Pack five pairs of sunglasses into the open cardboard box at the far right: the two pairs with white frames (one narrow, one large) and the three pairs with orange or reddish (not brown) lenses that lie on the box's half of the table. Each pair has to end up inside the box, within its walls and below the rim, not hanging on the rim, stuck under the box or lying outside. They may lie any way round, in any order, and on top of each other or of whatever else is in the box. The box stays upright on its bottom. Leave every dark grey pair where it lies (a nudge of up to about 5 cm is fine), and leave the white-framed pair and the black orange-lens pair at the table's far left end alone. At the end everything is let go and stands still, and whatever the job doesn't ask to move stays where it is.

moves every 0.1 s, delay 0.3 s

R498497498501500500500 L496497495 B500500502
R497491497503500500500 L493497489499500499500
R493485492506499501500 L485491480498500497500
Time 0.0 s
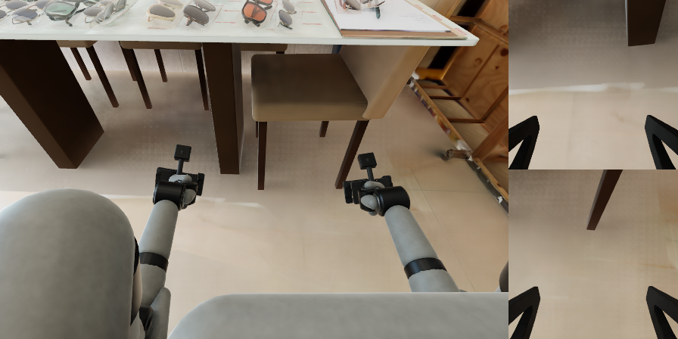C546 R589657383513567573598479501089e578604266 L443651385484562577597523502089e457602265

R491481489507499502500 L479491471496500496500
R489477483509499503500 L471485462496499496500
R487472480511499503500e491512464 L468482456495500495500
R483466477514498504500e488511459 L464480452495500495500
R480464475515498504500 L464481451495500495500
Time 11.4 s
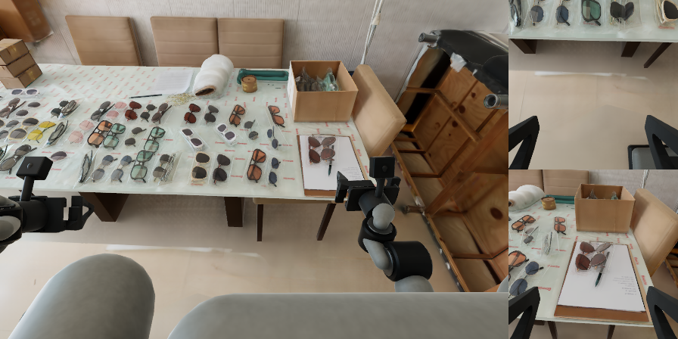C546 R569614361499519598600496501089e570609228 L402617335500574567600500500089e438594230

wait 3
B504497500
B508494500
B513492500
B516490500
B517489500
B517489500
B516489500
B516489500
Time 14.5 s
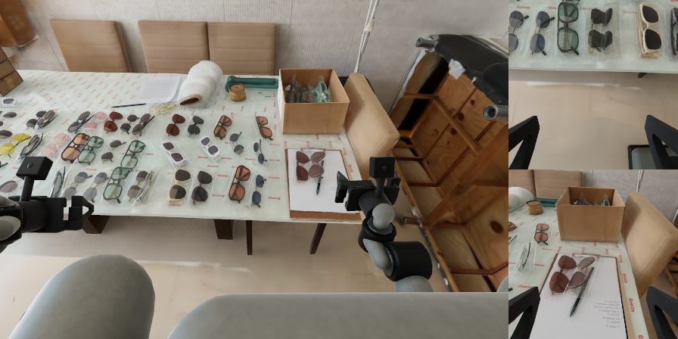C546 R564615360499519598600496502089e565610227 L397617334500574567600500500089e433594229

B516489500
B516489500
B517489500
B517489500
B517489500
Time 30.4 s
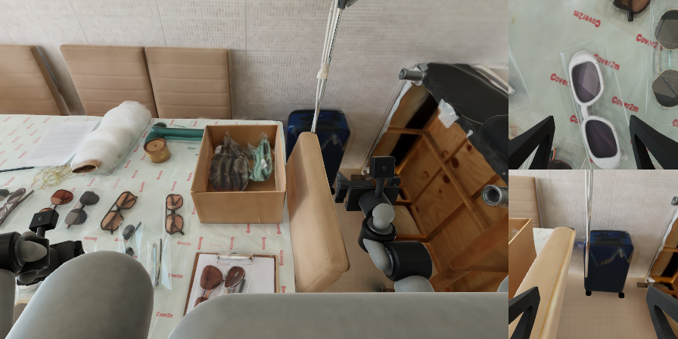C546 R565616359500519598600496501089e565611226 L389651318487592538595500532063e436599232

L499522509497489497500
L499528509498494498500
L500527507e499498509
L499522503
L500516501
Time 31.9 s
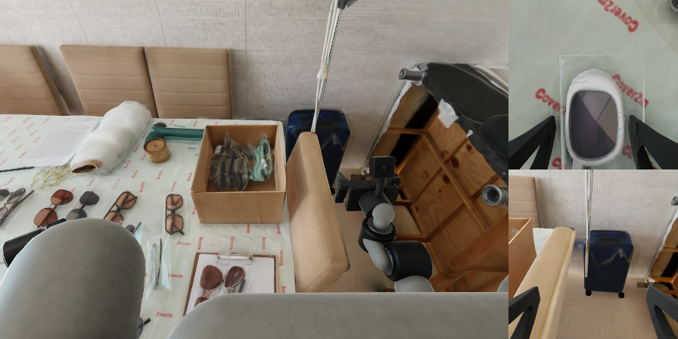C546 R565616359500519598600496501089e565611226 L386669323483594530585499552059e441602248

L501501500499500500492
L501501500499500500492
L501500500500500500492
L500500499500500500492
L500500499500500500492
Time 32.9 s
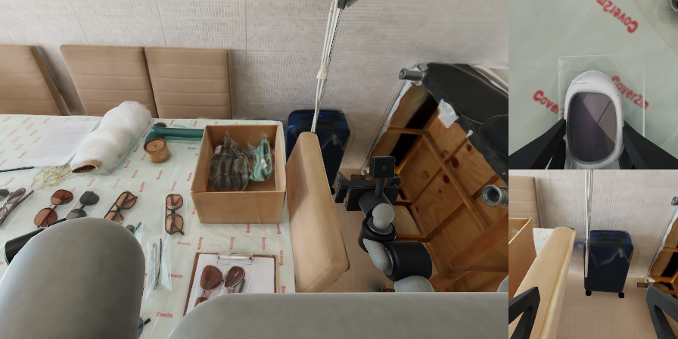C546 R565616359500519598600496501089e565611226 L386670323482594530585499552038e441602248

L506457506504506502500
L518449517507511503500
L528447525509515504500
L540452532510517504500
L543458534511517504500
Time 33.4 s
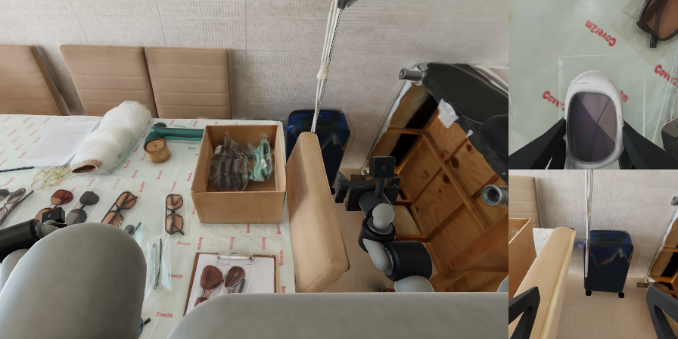C546 R565616359500519598600496501089e565611226 L388657326481592535589500546038e440602245

L549465537511517503500
L552469539511517502500
L553470541510514501500e494495513
L552469543509512501500e496495521
L551468544508509502500
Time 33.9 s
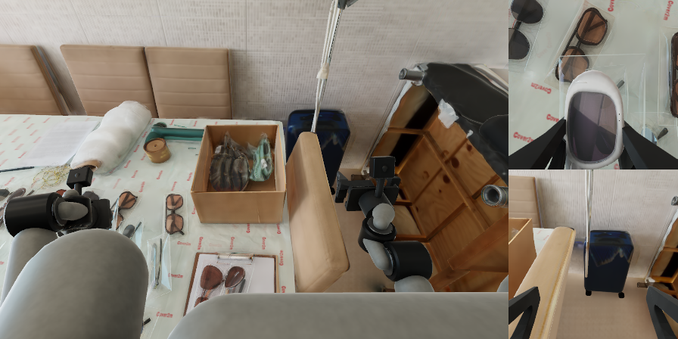C546 R565616359500519598600496501089e565611226 L408637342488583555598501520038e439602243

L552470544507507501500
L555473542504505500500
L555475540502503500500
L556477538
L559480535e550502544
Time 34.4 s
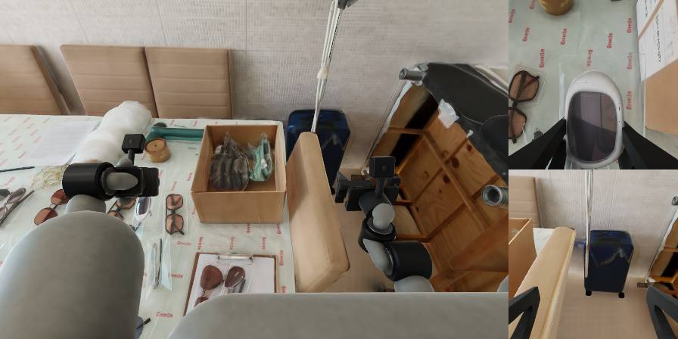C546 R565616359500519598600496501089e565611226 L436625363499575566600500501037e442602254

L563484532500499499500e557500540
L568486531
L568491527
L566495524
L562500518
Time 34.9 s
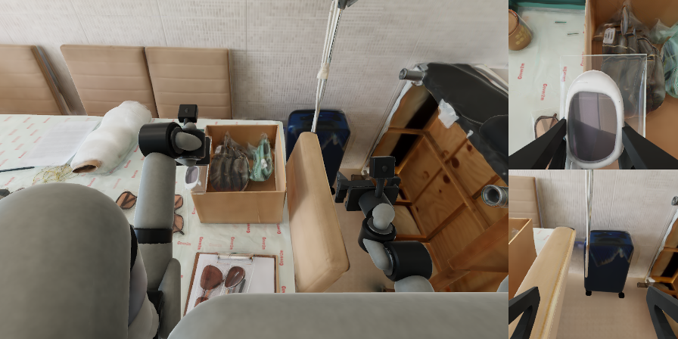C546 R565616359500519598600496501089e565611226 L466617379499575566600501500037e462602274

L557502515501501499500
L542504510
L532505506
L520504503
L516504502500501499500
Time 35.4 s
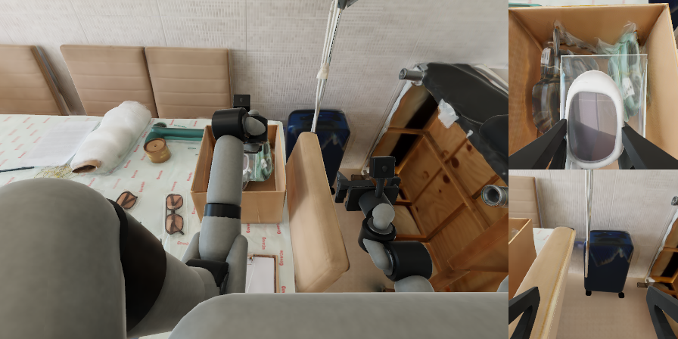C546 R565616359500519598600496501089e565611226 L495617389500575566600501499037e483599283

L507502501
L502500500e508499497
Le508499497
L504500499
L503498500
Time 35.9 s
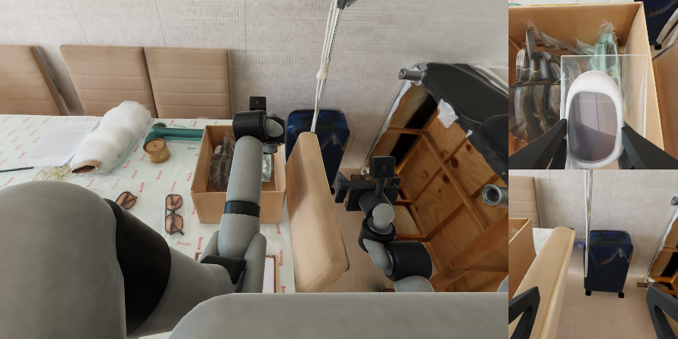C546 R565616359500519598600496501089e565611226 L503620390499575566600502499037e490598284

L502498500
L501498500
L500498500
hold
hold
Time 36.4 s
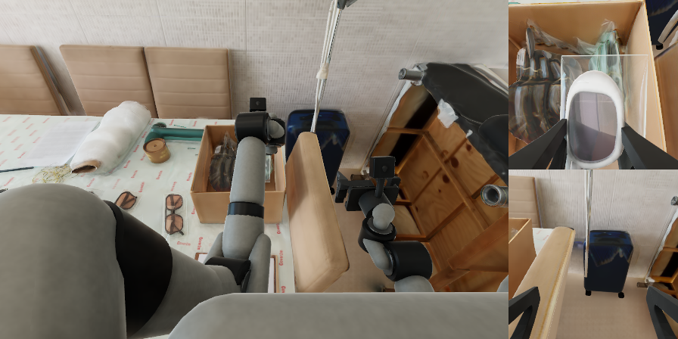C546 R565616359500519598600496501089e565611226 L503620390500575566600501499037e491598283

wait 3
L501506499
L501512498498499500500
L500527496496499500500
L500535497495499500500
L497544496495499501500e512501493
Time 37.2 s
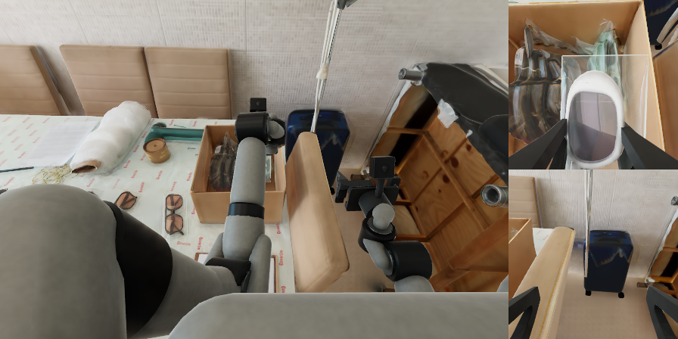C546 R565616359500519598600496501089e565611226 L504621390500575566600501499036e492598283

L497545497497499501500e514502491
L501544497
L501543498
L497535499
L498528499
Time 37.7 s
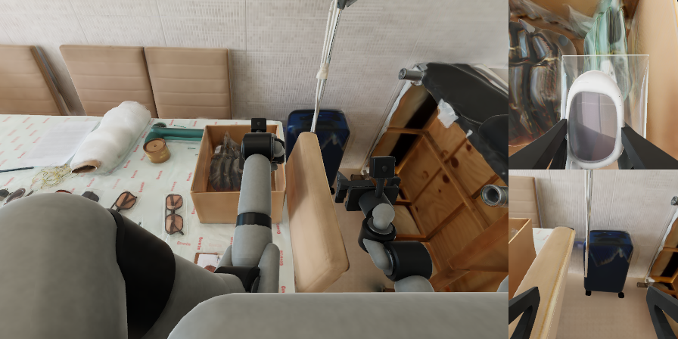C546 R565616359500519598600496501089e565611226 L504638389500578562600501499036e495599280

L497518500500500500516e507498499
L497514500500500500516e508498499
L500507500500499500511
L501503500
L498502499
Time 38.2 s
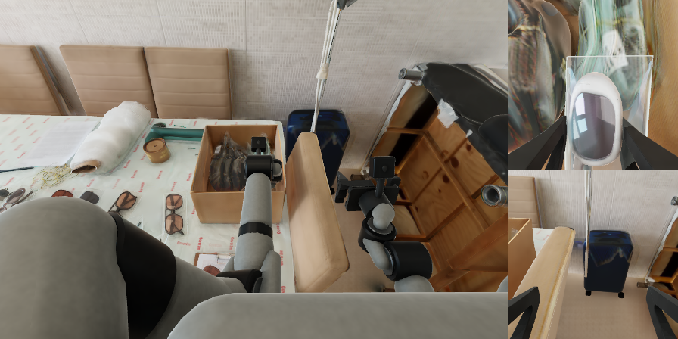C546 R565616359500519598600496501089e565611226 L504652389500579562600501499046e496599279

L497503499
L497503499
L498502499
hold
hold
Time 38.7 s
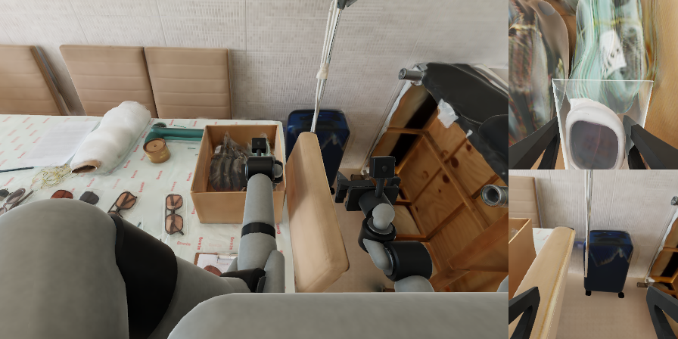C546 R565616359500519598600496501089e565611226 L504653389500578562600500499051e497599279

hold
L499492500500502499500
L499484500500503499500
L496468498501505498500
L496456498501508496500
L483448492503511494500
L472445486504513494500
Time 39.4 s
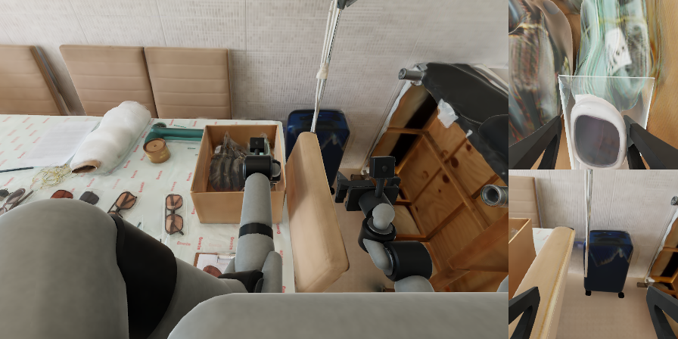C546 R565616359500519598600496501089e565611226 L503651388501579562600500498051e495600278

L457452478504514494500
L450463472502514494500
L440479466500512496500
L442488462499511497500
L445500458497509499500
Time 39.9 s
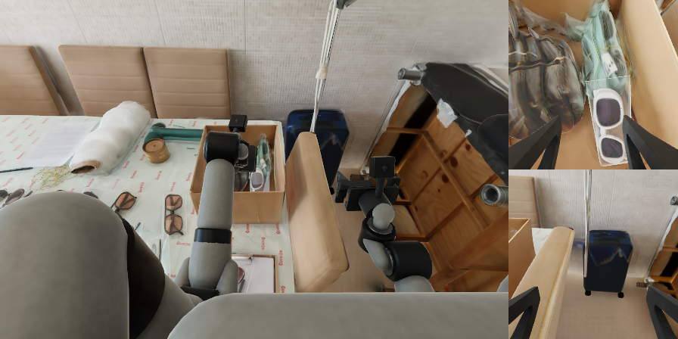C546 R565616359500519598600496501089e565611226 L491627382524574563597488477051e476604273

L446510455495508500500
L450515453494508501500
L450516453494506502500
L457520451493506502507
L459523449493505502507
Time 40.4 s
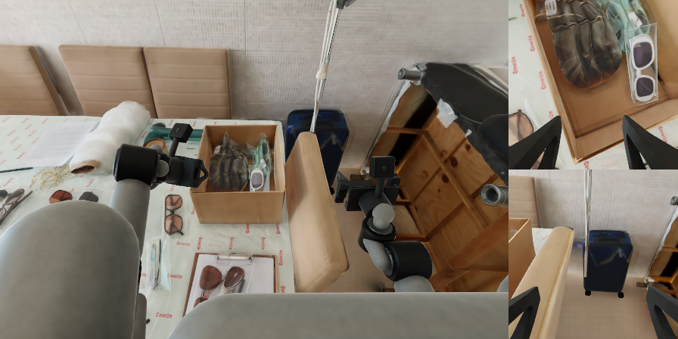C546 R565616359500519598600496501089e565611226 L461624364536574557592483464051e448604258

L463525446493505502507
L466527444492504503500e485484452
L472528442492504503505e490483451
L473528440493504503500
L477527436493503502505
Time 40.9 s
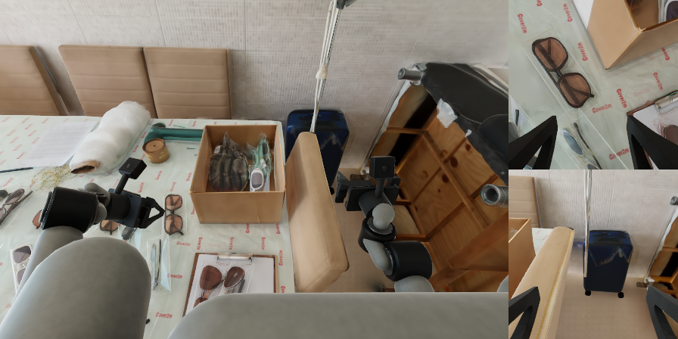C546 R565616359500519598600496501089e565611226 L437633340536581547590484460059e436599236

L482526434493503500500
L484523432494502500500
L485520431495502499500
L489516436496501499500
L489511443497500499500
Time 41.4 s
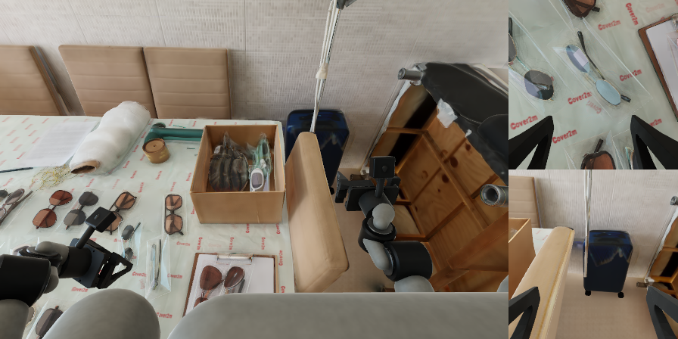C546 R565616359500519598600496501089e565611226 L422644311532587537589486456065e439594213

L494505459
L495502471
L498501481
L498500486
L500499493
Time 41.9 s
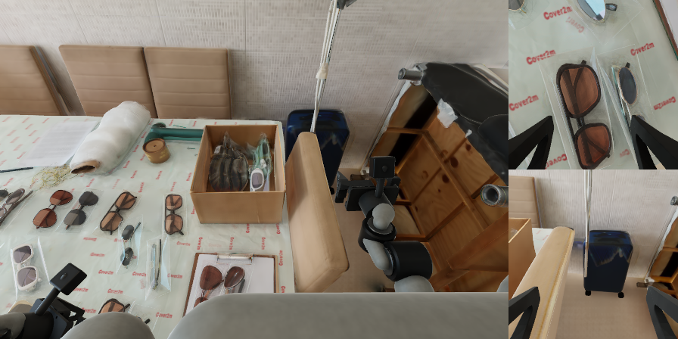C546 R565616359500519598600496501089e565611226 L416651284533589532587484454065e459598201

L500499497
hold
hold
hold
hold
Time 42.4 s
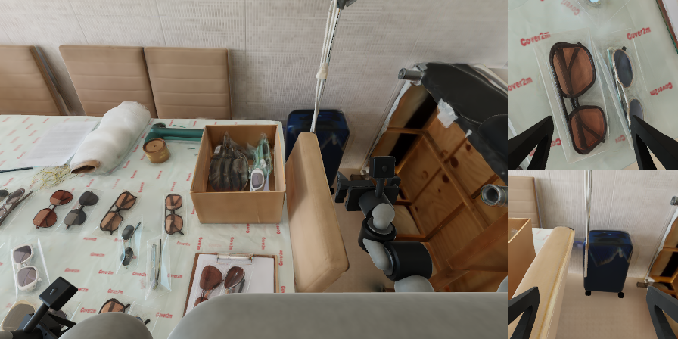C546 R565616359500519598600496501089e565611226 L415651279534588532588483455065e465599201

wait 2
L502501507499499501510
L503503512499498503510
L505505517499494506506
L504504520499491510500
L504506518499489511500
L503508515499488511500
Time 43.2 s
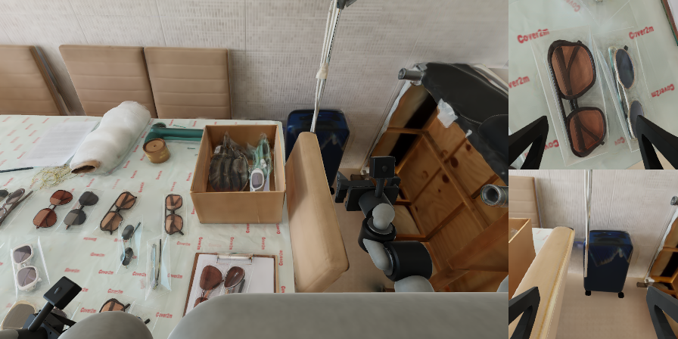C546 R565616359500519598600496501089e565611226 L416653281531590531589484458074e465600202

L503516514499491508500
L504523516499494505500e511511516
L502523512500497502500e513511517
L501522507
L500516504
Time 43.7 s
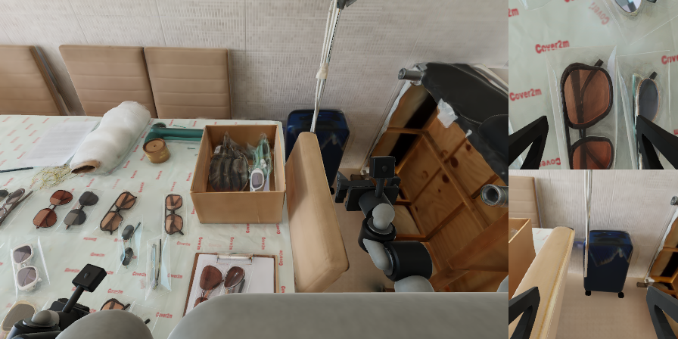C546 R565616359500519598600496501089e565611226 L418659288511594532596498472074e468602204

L502513504
L500507504e511505509
L501506503e514505511
L503504503
L502503503
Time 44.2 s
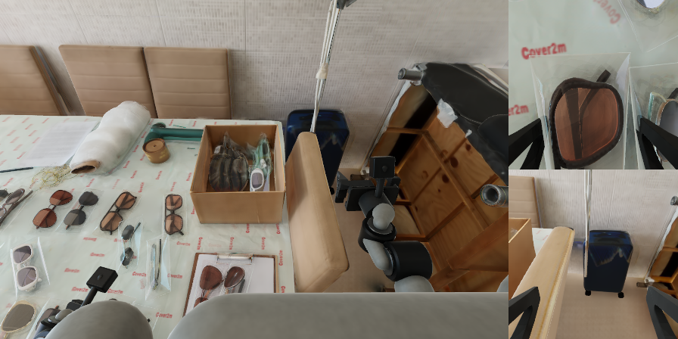C546 R565616359500519598600496501089e565611226 L418668290509594532597500474074e472605209

L501502503500500500495
L502501503501500500495e511503508
L502500502501500500492e511503508
L502499502500500499492
L500499501500500500492
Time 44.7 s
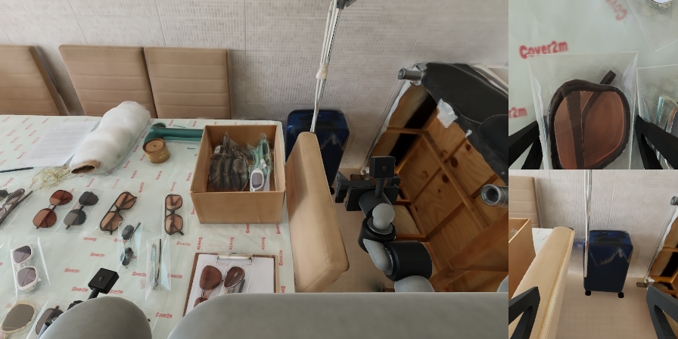C546 R565616359500519598600496501089e565611226 L417670290508594532597500475071e475607211

L499498502500500500492
L499499501500500501492
L500499501500500501492
L500499501500500500492
L500498500500500500492
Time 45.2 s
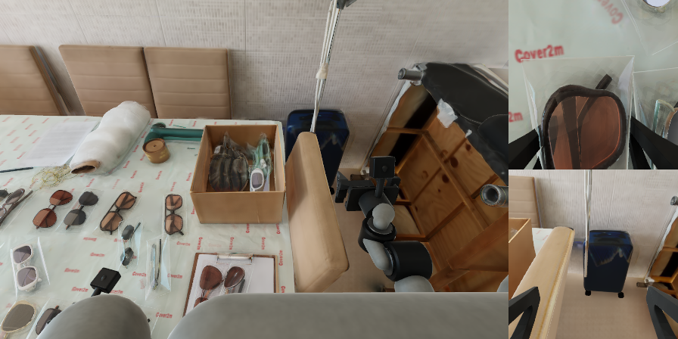C546 R565616359500519598600496501089e565611226 L418671291509594533597499475055e478608213

L500499501500500500492
L500499501500500500492
L500498500500500500492
L500499500500500500495
L500499500500500500495
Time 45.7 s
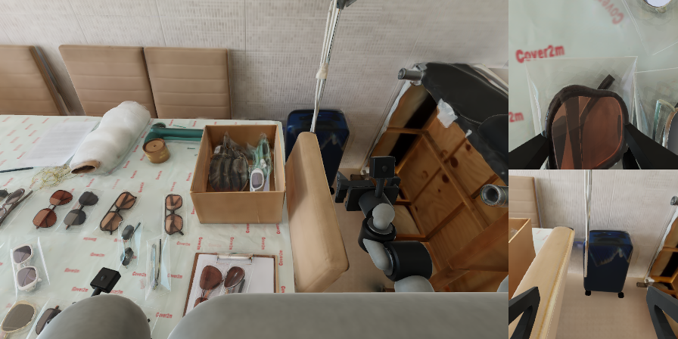C546 R565616359500519598600496501089e565611226 L418671291509594532597500475042e477608213

L499492500501501500506
L498484500502501499500
L495470503503504498500
L494460507504506497500e494499502
L493450519505511496500e480500508
